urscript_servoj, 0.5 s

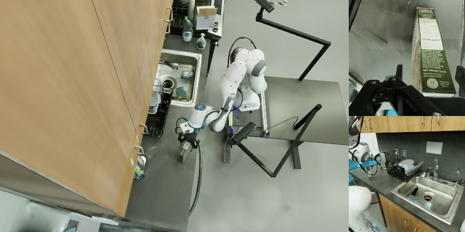R joints 31 12 17 -126 22 165 -39, 444 489 256, 20 44 -88, -91 42 1, 75. Camera 508 1063 1856, 1 -45 -89, -100 -4 1
servoj([0.5428, 0.2132, 0.2926, -2.2007, 0.3908, 2.8735, -0.6886])
rq_move(40)

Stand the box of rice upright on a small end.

servoj([0.5136, 0.0369, 0.2926, -2.2625, 0.4170, 2.7515, -0.6941])
rq_move(0)
